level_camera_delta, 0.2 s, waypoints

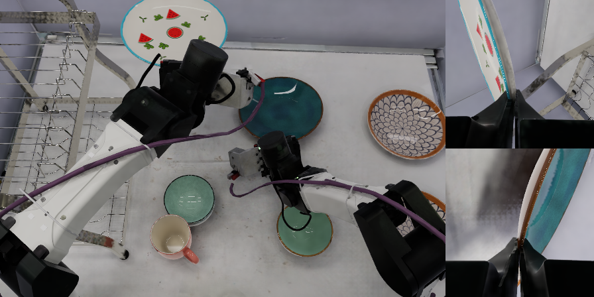R 167 859 438, -2 63 77, -18 -76 62, 2. L -84 590 455, 0 53 85, -2 85 -53, 3. Camera 908, 1 90 43, 100 -1 0

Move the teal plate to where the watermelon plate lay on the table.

R455478518505473509498 L500500500500500500497
